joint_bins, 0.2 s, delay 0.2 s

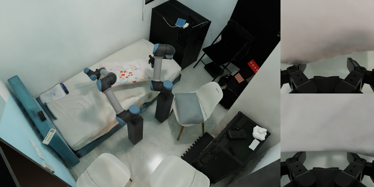R joints 134 -52 108 -125 -65 239, 514 -443 539, 9 53 -84, 94 -32 -11, 85. L joints -184 -30 63 -114 -120 104, 759 202 547, -18 -49 -85, -96 28 3, 85. Camera -857 917 2775, 42 -36 -83, -65 -76 1

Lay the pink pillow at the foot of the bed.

120 144 98 146 125 120 255 115 137 115 124 127 113 255
